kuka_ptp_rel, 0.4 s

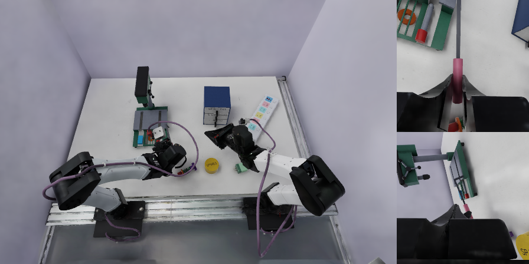R joints 33 73 22 29 -2 84, 288 -70 145, 77 53 -36, -24 -29 -93, 0. L joints -59 80 33 -4 -47 -65, 247 95 77, 84 1 -54, 22 -92 33, 15. Camera -184 -2 954, 51 -2 -86, -3 -100 1

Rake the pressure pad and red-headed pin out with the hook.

L: PTP_REL {A1 -2.85, A2 11.21, A3 2.24, A4 8.23, A5 -3.19, A6 -5.94}
L: GRIP(0.0)
